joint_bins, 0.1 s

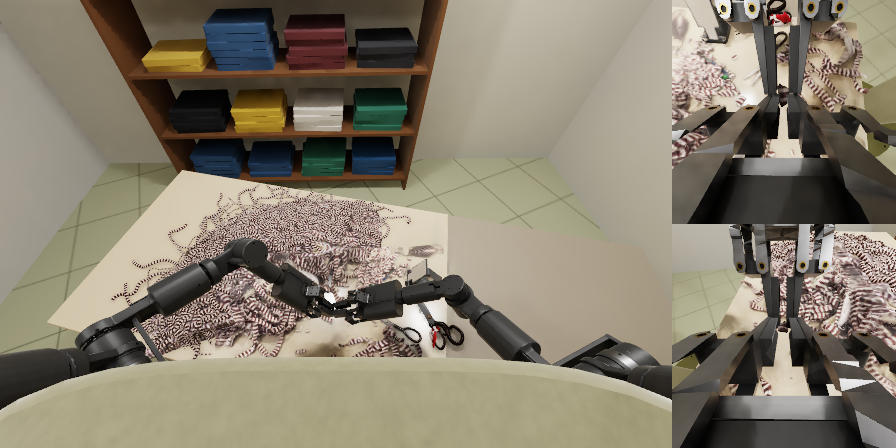R joints -71 87 65 -46 74 55 -99, 470 9 159, 9 79 -60, 99 -12 -1, 13. L joints -115 -96 136 -55 -49 60 70, 473 38 151, -8 -60 -80, -99 13 0, 8. Torso joints 374. Base. Camera 120 0 980, 64 2 -77, 0 -100 -2

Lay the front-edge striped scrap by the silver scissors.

128 128 128 128 128 128 128 17 128 128 128 128 128 128 128 11 128 128 128 128
